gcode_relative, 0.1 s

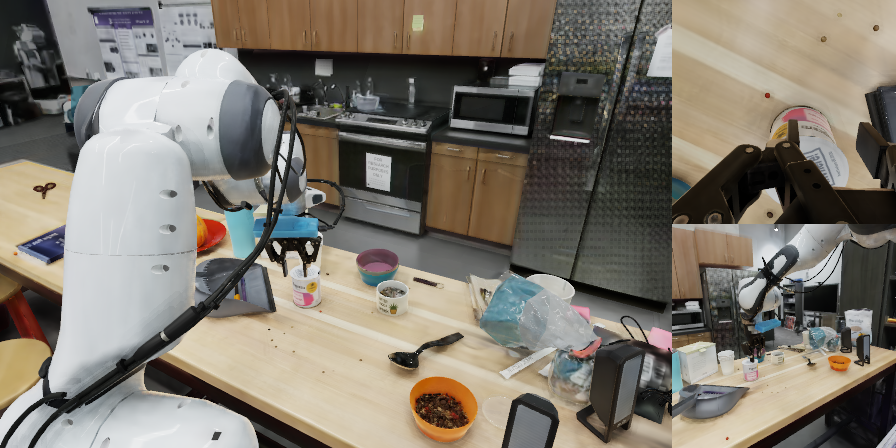R 597 199 119, -1 -3 -100, -36 93 -3, 46. Camera -152 -312 679, 80 42 -43, 45 -89 -3

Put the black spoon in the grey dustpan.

G91 G1 X0.1 Y-8.7 Z-0.9 A0.0 B0.1 C-1.0 S46.2
